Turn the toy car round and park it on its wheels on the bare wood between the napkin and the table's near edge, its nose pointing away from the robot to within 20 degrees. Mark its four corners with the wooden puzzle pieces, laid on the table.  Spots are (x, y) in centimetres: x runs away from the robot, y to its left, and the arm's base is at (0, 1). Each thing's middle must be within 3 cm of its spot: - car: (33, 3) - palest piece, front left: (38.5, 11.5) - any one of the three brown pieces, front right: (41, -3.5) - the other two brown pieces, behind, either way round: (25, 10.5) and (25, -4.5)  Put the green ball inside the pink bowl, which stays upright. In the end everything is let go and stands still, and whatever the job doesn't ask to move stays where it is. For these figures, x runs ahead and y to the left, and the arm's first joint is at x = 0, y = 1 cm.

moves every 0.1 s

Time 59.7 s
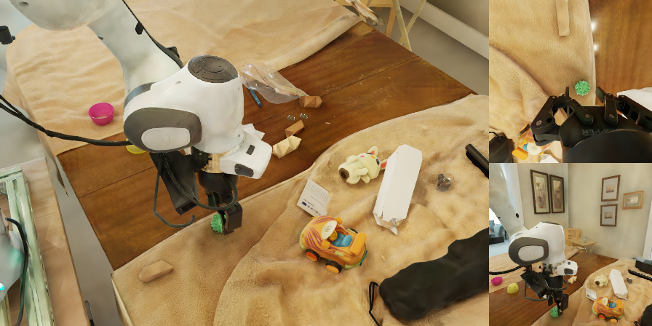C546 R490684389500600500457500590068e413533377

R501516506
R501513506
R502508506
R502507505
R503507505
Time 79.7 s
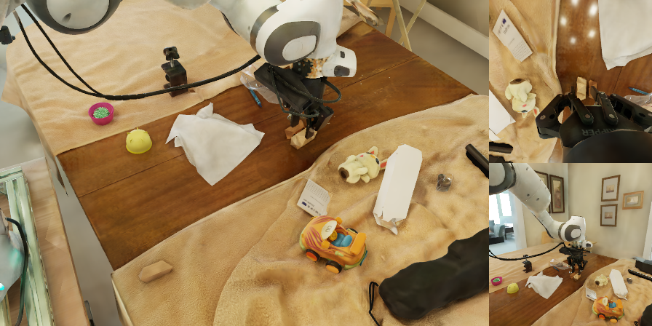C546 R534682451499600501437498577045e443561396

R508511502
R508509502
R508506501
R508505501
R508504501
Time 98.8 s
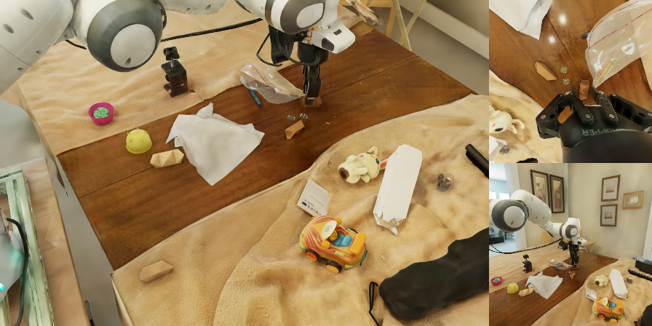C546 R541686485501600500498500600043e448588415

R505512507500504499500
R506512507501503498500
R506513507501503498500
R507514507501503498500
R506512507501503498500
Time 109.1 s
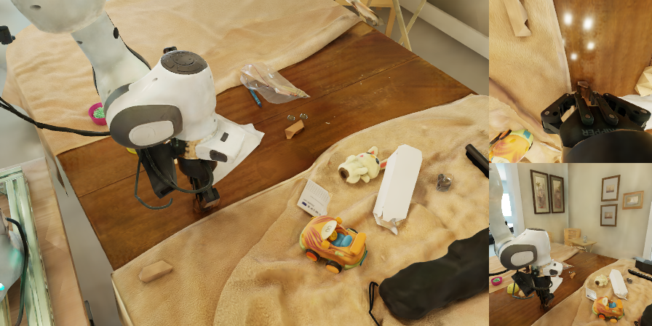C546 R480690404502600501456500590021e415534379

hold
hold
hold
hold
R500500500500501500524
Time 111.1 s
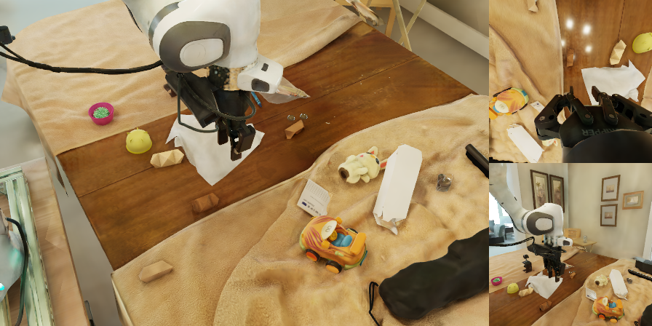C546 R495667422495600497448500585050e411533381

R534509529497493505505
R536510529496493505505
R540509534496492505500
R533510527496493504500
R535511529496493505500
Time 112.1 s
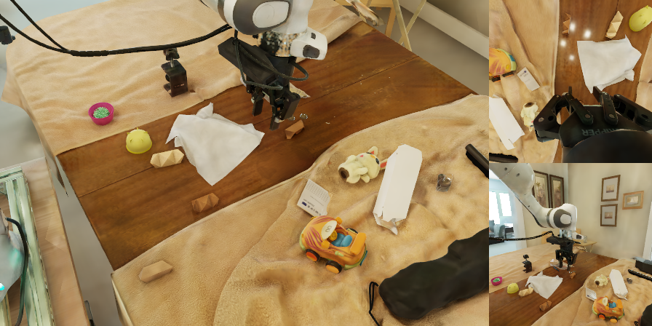C546 R513666442488599491439500579058e430546391

R541513533495492505500
R535514527496493504500
R536516528496493504500
R535518527495493503500
R535517527495493503500
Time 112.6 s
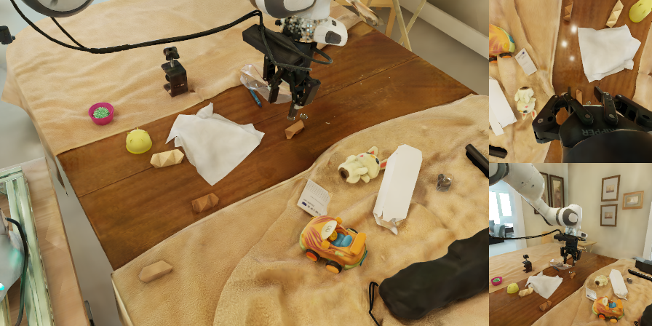C546 R522666452484598487434499575060e439557398

R533517526496493503500
R528517520496494502500
R525519515496495502500
R522519512496495502500
R519519511497495501500
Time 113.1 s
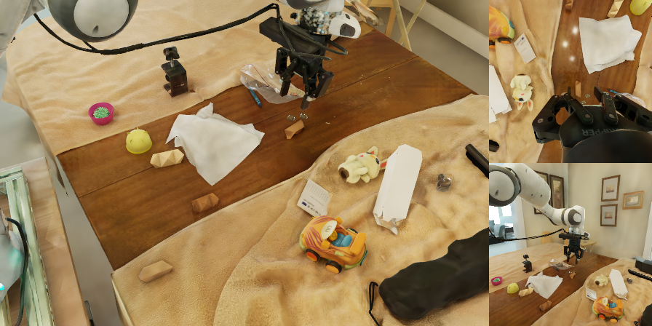C546 R529667458482597485432499573060e445568403

R518519510497495501500
R516518508496495501500
R515518508496496501500
R514518508496496500500
R513518507497496500500
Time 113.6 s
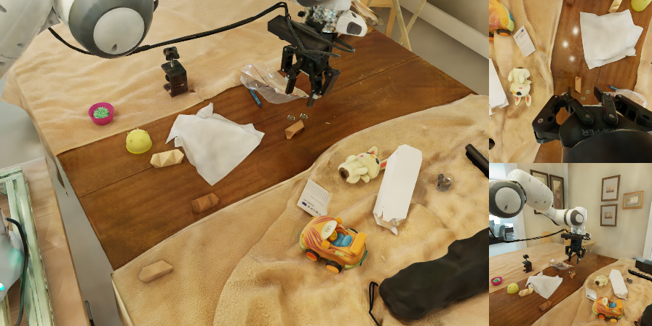C546 R532668461481597484431498572060e448576406

R511518504497496500500
R509517501497496500500
R507516499497496500500
R506515499497497500500
R505514498497497499500
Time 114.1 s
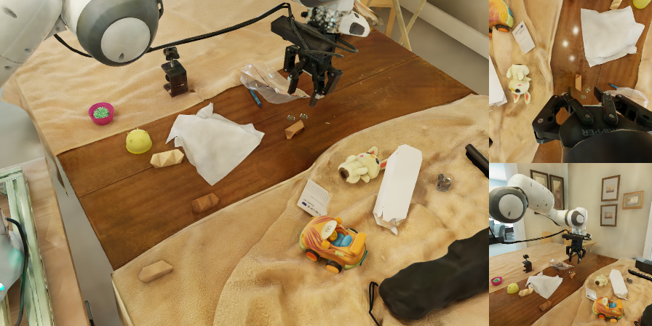C546 R534669462481597484430498571060e449580407

R505514498497497499500
R504513499497497499500
R504509500498498499500
R503504500
R502500499
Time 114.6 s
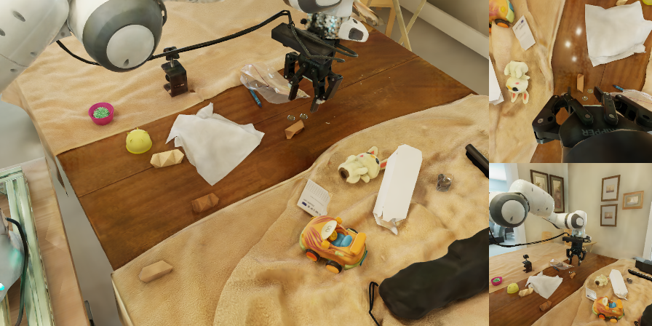C546 R534673463482597481428500569060e449583409

R501497498
R500496498
R499497499
R498499499
R498499499
R498499499
R498499499
R498499499
R498500499
R498499499
R498499499
R498500499
R498500499
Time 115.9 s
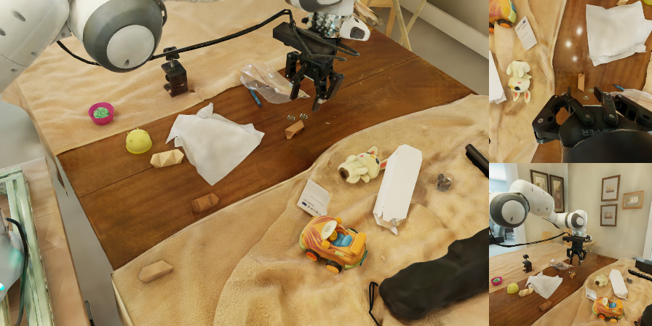C546 R535672462483597481428501569060e449583409

R498500500
hold
hold
hold
hold
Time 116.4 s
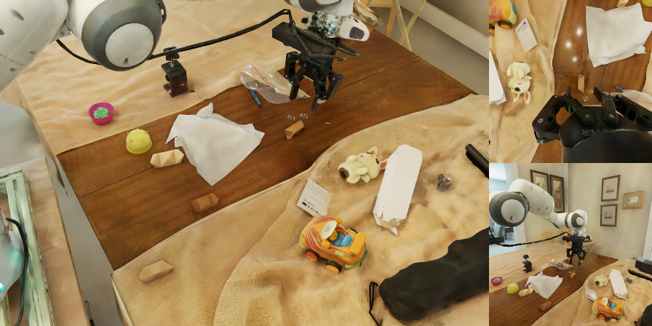C546 R535672462482596480428501569060e449583409

hold
hold
R496515502500501500493
R492526502500502500493
R492529503500503500494
R493530501500504500495
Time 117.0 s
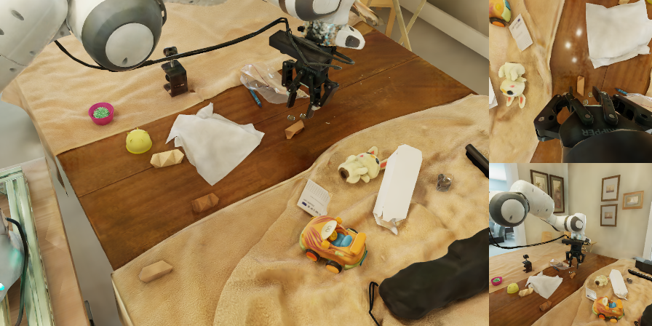C546 R532678461481596480428500569052e449583409

R495527501501504499495
R497524500501504499500
R498522500501504499500
R499518500501504499500
R500515501501503499500
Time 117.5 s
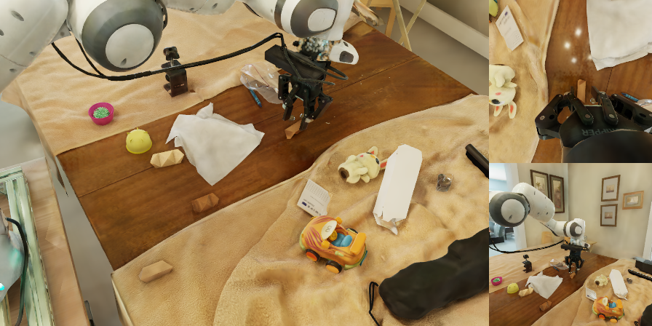C546 R530685460481596480428500570047e450583408

R501511502501503499500
R501510503501503499500
R501510503501503498500
R501512503501503498500
R500512502500503499500
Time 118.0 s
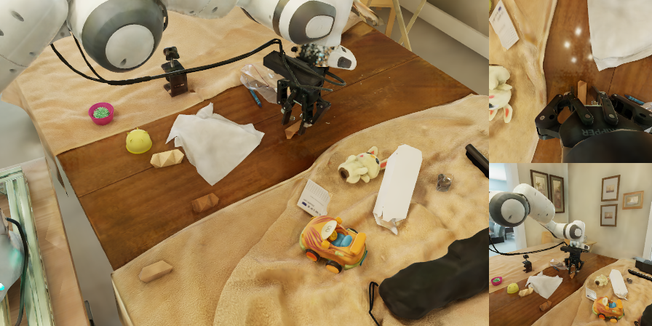C546 R530688460481596480428500570047e450583408

R501509502500503499500
R503506503500503499500
R504505503501503498500
R504505503501503498500
R504504503500503498460
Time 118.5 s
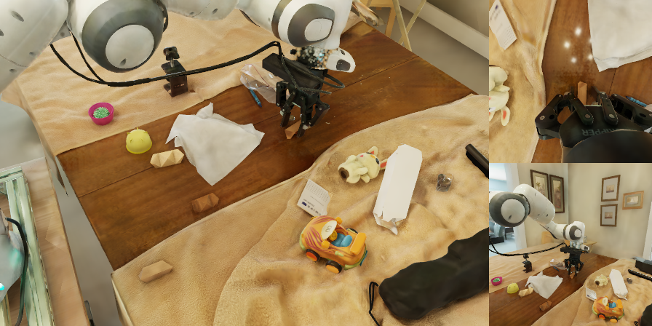C546 R529690460481596481429500570047e450583408

R503504503500503499460
R503503503500502499460
R503503503500502499465
R503503503500501499475
R502503503500501499479
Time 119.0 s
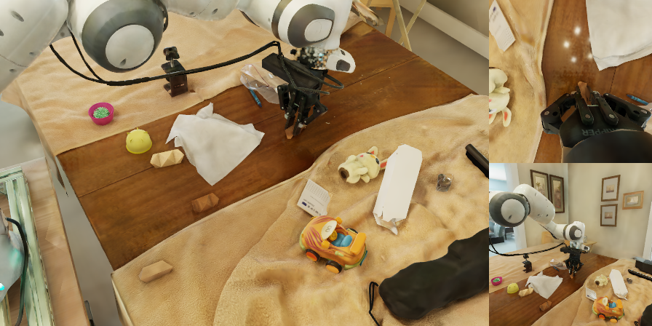C546 R530690460481596481430501572021e450583408

R502503502500500500479
R502503502500500500479
R502503502
R501503502
R501503501
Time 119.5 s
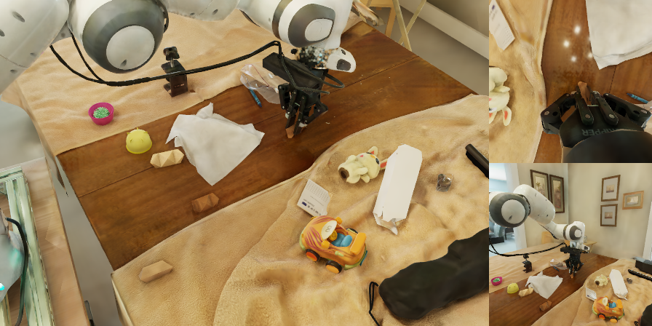C546 R530690460482597481431501572021e450583408

R500503500
R499503499
R499503499
R499503498
R499503498
R499503498
R499503498
R498503498
R498503498
R498487498
R498472498
R484457493
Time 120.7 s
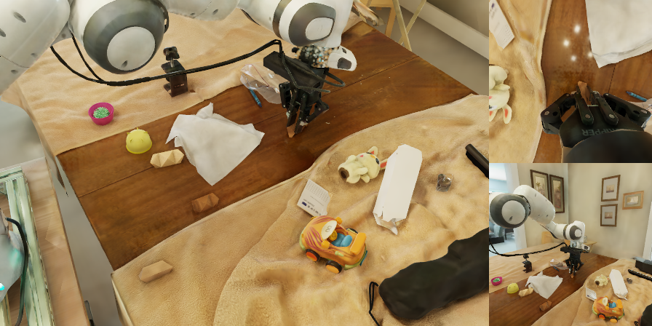C546 R531689461482597482431501572021e449582408

R470443486
R455446478
R443453472498499503490
R437464469498500503490
R448476473
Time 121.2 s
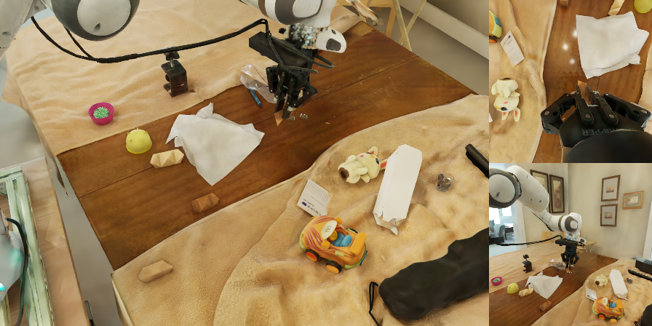C546 R521676458481596481431500572021e443567405

R448482473
R446485472
R442485471499499501490
R451485475
R450484475
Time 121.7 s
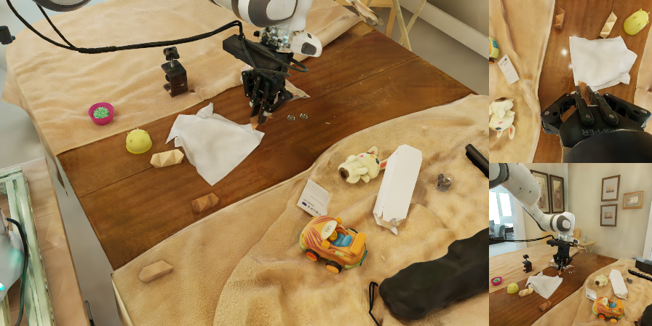C546 R507675452479596479430500572021e436556401

R448485475
R443486473
R452486476
R450486475500500500490
R448486474
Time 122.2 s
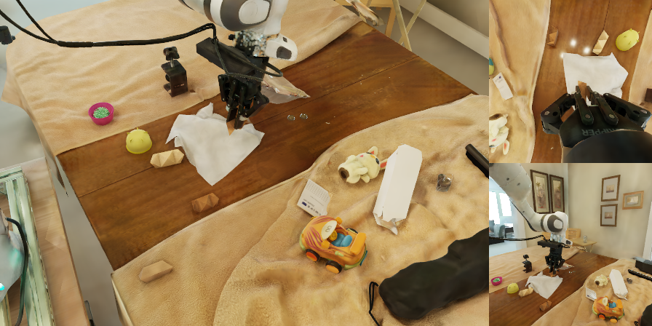C546 R494674447478595479431500572021e429547397

R444488472
R454488476
R452488475
R450488474499499499490
R445488472
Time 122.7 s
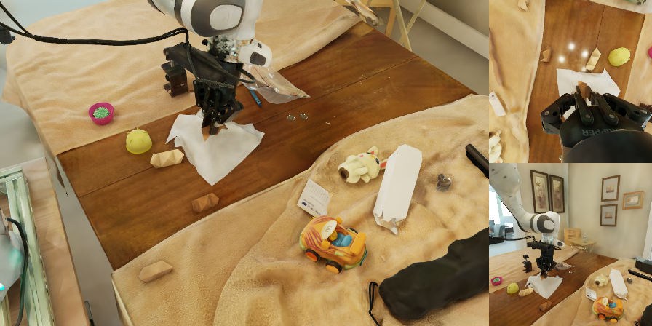C546 R480674442477595479431499572021e421540393

R455489476
R453489476
R451489475
R445490472500500499490
R455490476
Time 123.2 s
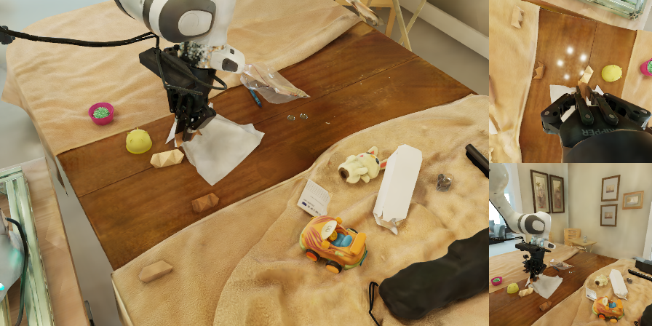C546 R466673437475594478431498572021e413535390

R454490475
R452491474499499498490
R447492472
R456492476
R455493475
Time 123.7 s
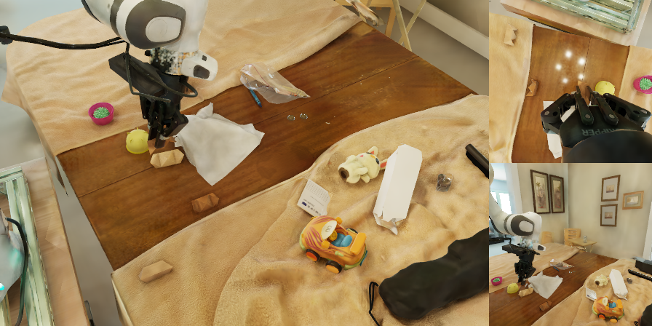C546 R453673431474594478431498572021e404531386

R454495474
R448497472499499498490
R458496475
R458499474499499497490
R457502474499499497490
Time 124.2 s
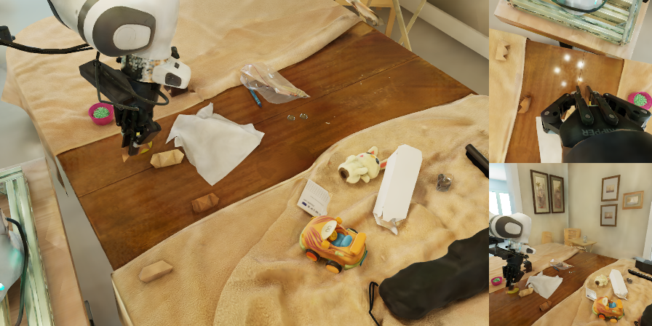C546 R440674427473594477431498573021e396529382

R453506472
R462504475499499497490
R471511478499498497490
R481515481499499497490
R485519484
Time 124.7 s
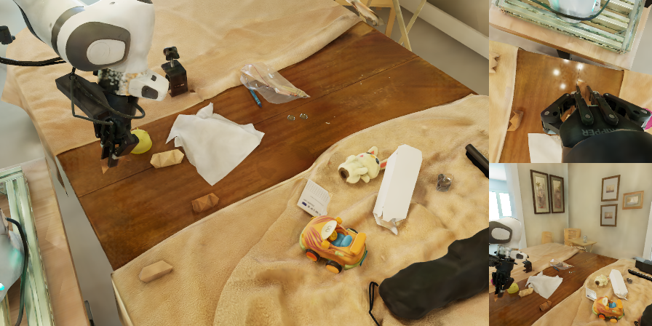C546 R430679422474594477431498573021e392528381

R487519486
R489519488
R491516489
R493514489498498498490
R494509489498497498490
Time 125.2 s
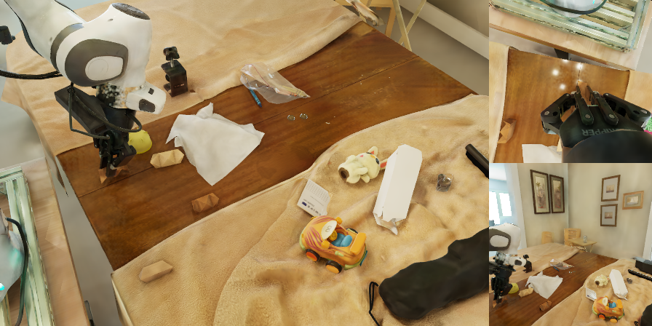C546 R428685422473594478432498574021e396529384

R495508489498497498490
R496507489498497498490
R496508489498497498490
R496508489498497498490
R496506489498497498490
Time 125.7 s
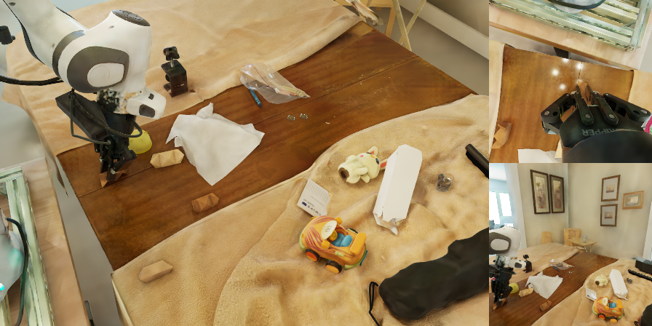C546 R428689422473594478432498573021e399530386

R497503489498497498490
R497500489499498498490
R497500489499498498490
R497500489499498498490
R496500489498498498490
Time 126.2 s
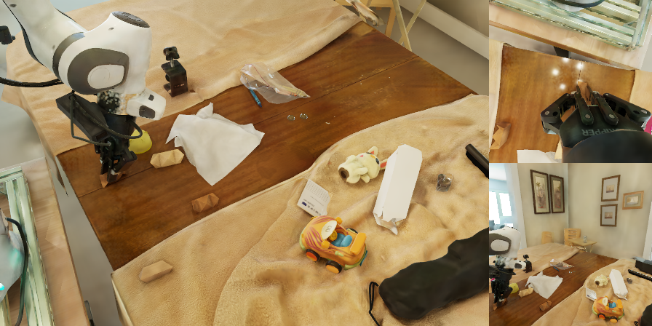C546 R428689422474594478432498573021e400530386

R496499489498498499490
R496499490
R497498492
R498498494
R499498497
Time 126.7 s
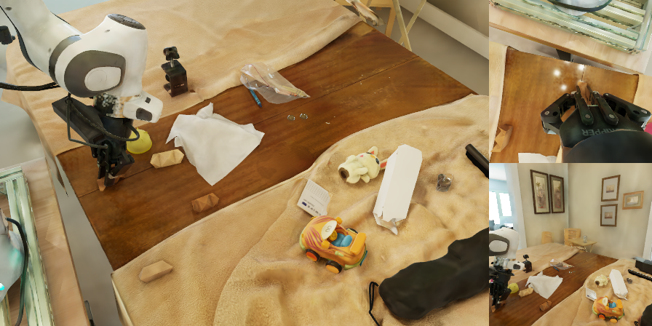C546 R427689419475594476431500572021e399530385

hold
R501498502
R502498503
R502498503
R502498503
R502499503
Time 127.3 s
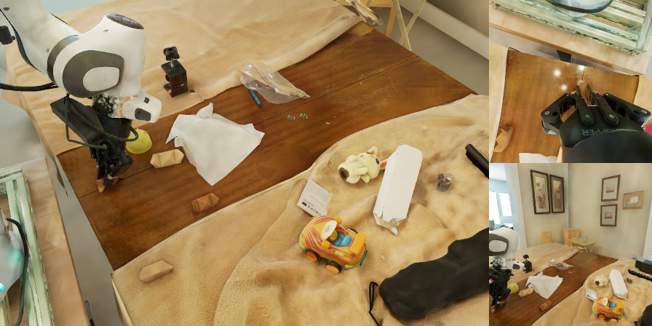C546 R427689419475594476430500572021e398530385

R501499502
R501500502
hold
hold
hold
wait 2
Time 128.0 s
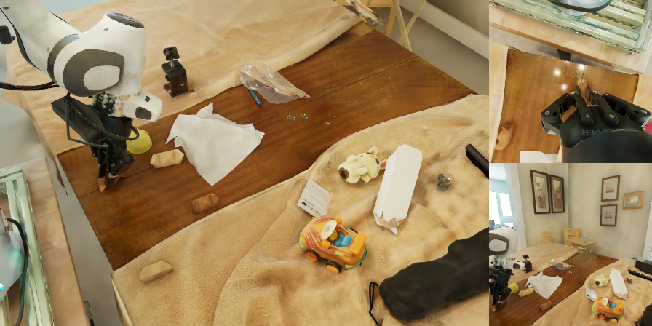C546 R427689419475594476430500572021e398530385

hold
hold
R499500500500500500524
R499500500500500500524
R499499500500500500524
R499499500500500500516
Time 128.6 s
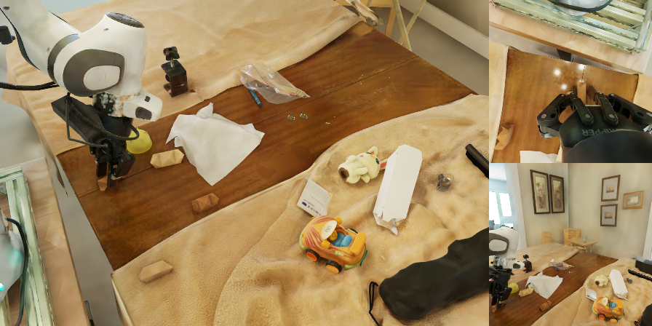C546 R427689419475594476430500572042e397529384

R499485500500500500506
R499470500
R508456489500503500500
R516446479501505499500
R523453468502506499505
